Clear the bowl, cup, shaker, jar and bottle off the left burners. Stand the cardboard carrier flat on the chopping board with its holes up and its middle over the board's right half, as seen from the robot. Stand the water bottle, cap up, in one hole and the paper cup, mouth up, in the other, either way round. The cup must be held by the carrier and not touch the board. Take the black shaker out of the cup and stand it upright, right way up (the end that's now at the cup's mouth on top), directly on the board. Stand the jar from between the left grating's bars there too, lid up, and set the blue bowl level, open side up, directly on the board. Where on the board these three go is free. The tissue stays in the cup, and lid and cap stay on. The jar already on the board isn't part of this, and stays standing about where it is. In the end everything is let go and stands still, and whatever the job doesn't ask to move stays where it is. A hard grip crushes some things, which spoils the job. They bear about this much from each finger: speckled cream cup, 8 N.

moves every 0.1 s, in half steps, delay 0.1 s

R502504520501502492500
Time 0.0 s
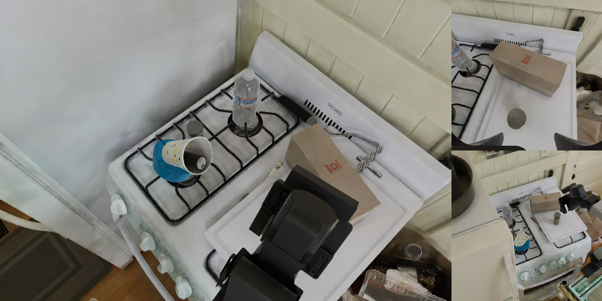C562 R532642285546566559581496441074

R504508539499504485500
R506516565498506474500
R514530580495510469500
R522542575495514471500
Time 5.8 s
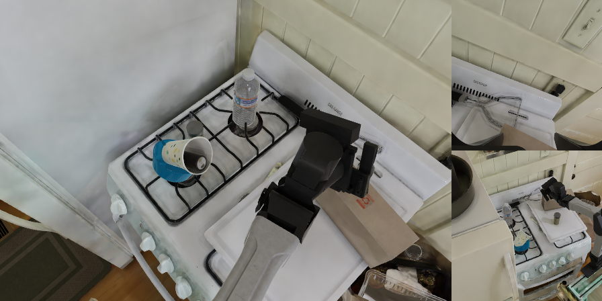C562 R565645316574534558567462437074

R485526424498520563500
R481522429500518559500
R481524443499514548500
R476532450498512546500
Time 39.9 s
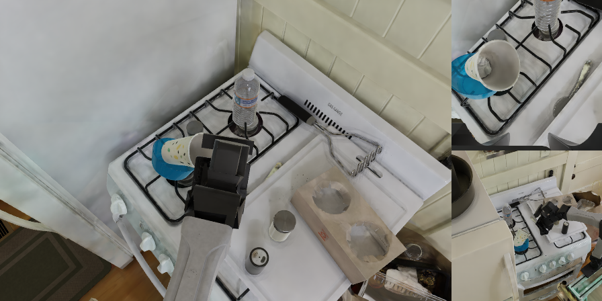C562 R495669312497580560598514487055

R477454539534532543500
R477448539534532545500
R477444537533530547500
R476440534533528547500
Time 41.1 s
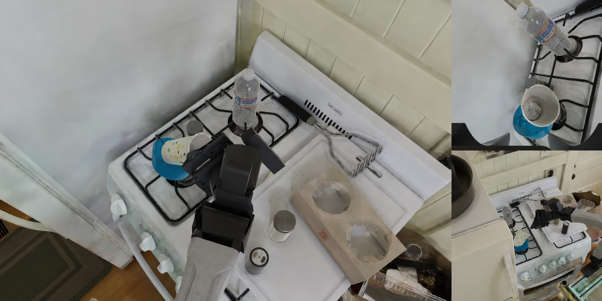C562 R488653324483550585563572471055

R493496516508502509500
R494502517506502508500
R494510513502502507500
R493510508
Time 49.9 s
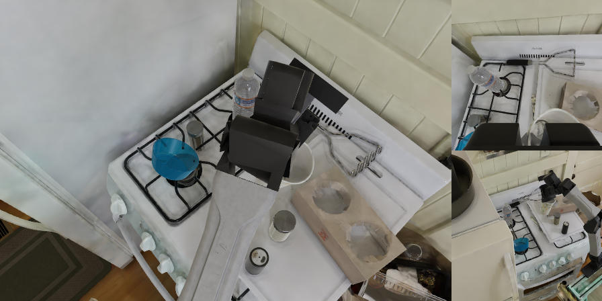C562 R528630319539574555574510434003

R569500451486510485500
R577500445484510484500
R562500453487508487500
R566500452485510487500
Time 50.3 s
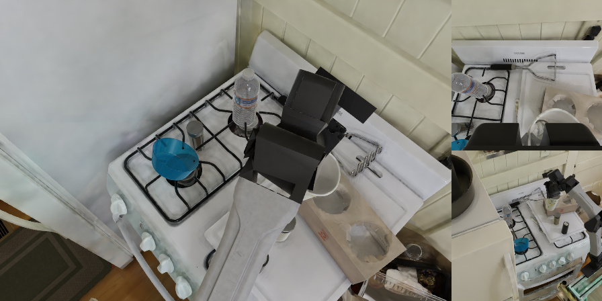C562 R538630313546573550571503430003

R568500453485510487500
R578500448484512484500
R565502456487510487500
R567508455485510489500
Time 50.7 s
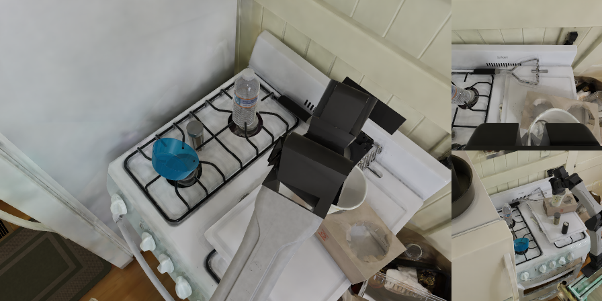C562 R548630307552573545567497426003

R571510458485508489500
R577512458485508487500
R576518460489508490500
R567518469490506491500
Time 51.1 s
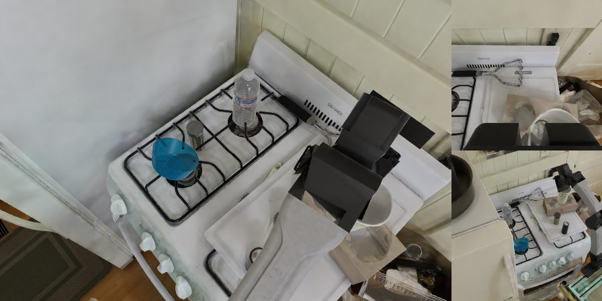C562 R558631301557573539564491424003

R553522479492502493500
R540524486493500496500
R535524490494498498500
R528522492
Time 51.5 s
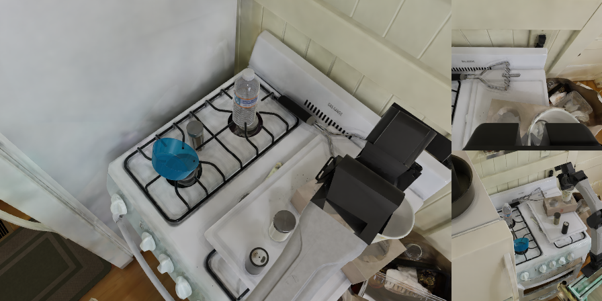C562 R564634297559573536563488423003

R525518495
R522522497
R520520496
R520518496
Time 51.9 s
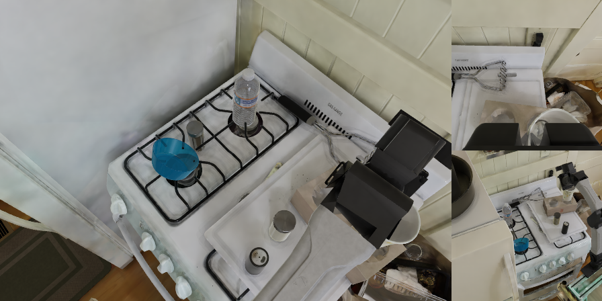C562 R567636296558573536563487423003

R516510495
R513504498
R509502499
R506500500
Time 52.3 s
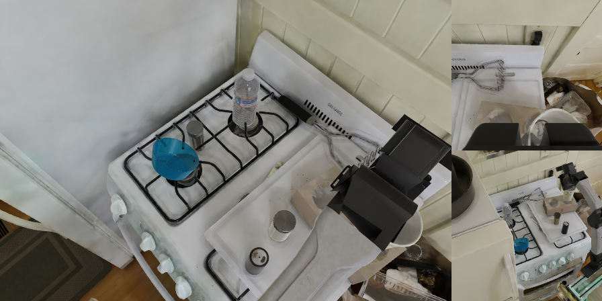C562 R568637296558573536563487424003

R505502497
R505502497
R503502497
hold
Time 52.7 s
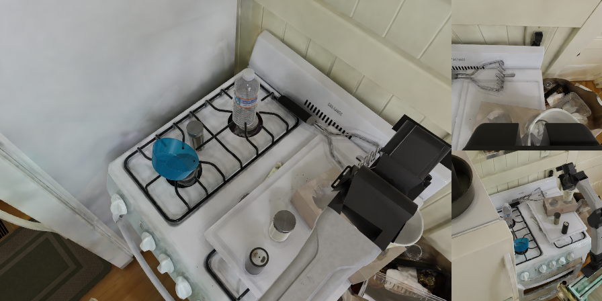C562 R569638296558573536563487424003

hold
hold
hold
R500504500
R500510500
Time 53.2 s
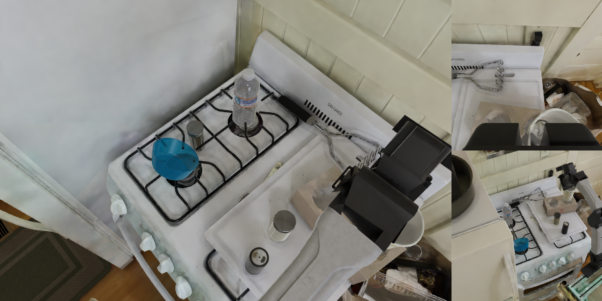C562 R569638296558573536564487424003

R501512498
R499506497
R501490498
R500484500506500494500
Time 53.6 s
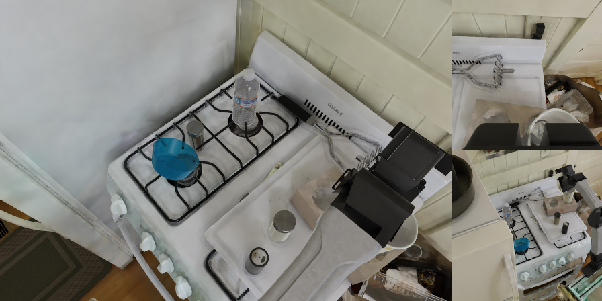C562 R569644296556575534564486424003

R500486500506500494500
R498494499504500495500
R498498499
R498500499
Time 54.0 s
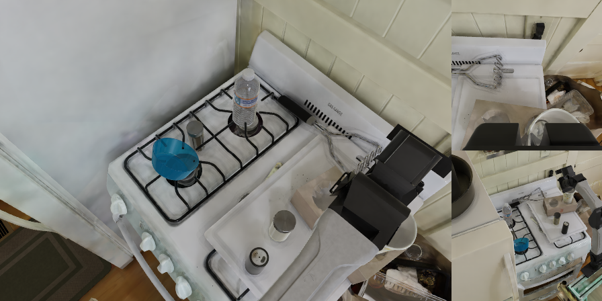C562 R569645296557575534564486424003

R498498499
R498496499506502496500
R500494500506502496500
R500494500506502496500
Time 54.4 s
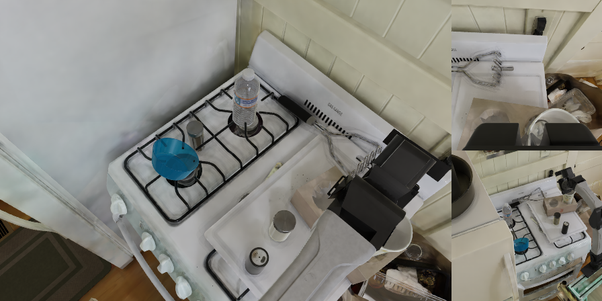C562 R569649296557575534564486424003

R500496500506502496500
R500498500506500496500
R500498500506500496500
R500496500506502496500
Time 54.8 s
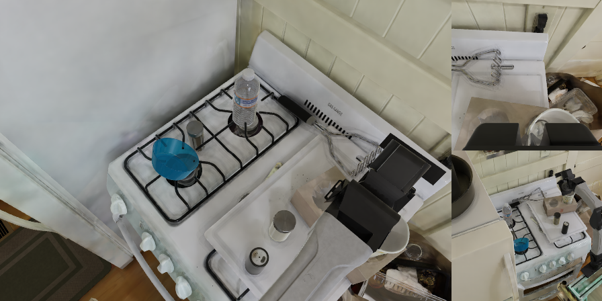C562 R569652295557575534564486424003

R499496502506502496500
R499496502504502495500
R499496502504502495500
R499498502504502495500
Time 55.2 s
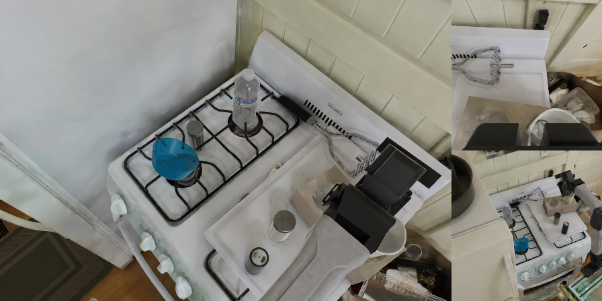C562 R569654296557575534564486424003

R500496500504502495500
R500496500504502495500
R499496502506502496500
R500496500506502496500
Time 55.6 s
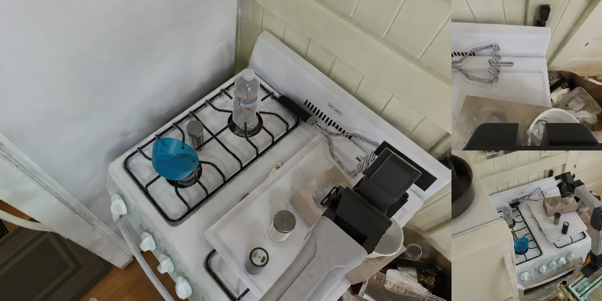C562 R569657295557575534564486424003

R500498500504502495500
R499498502504502495500
R499496502506502496500
R499496502504500495500
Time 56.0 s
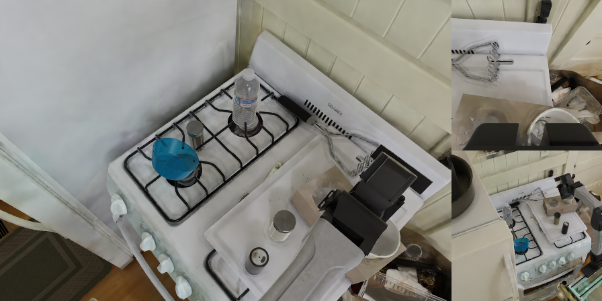C562 R569660295557575534564486424003

R499496502504502495500
R499498502506502496500
R499502502504502495500
R500500500500500500500
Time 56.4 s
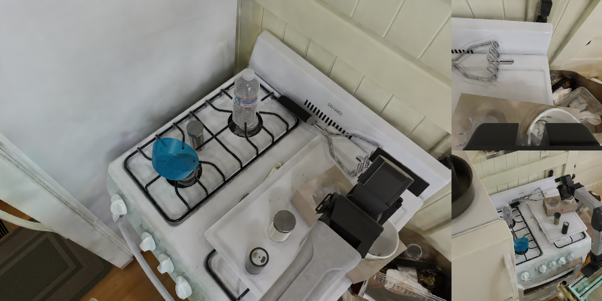C562 R569661295558574535564487424003

hold
hold
hold
R500500500500500500540
